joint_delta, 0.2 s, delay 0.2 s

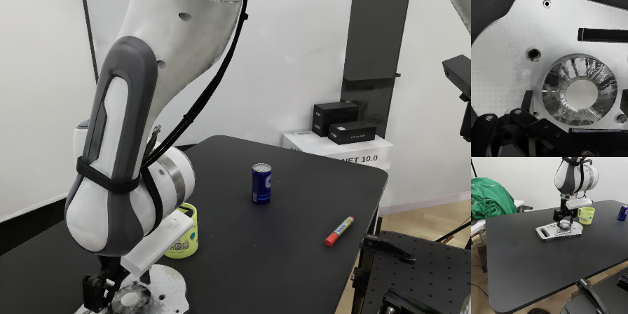R joints 5 38 -2 -125 4 165 1, 543 22 32, 1 0 -100, 2 100 0, 88. Camera 155 371 540, 40 -82 -42, -90 -44 0

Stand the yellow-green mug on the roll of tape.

R492413465463527439529447
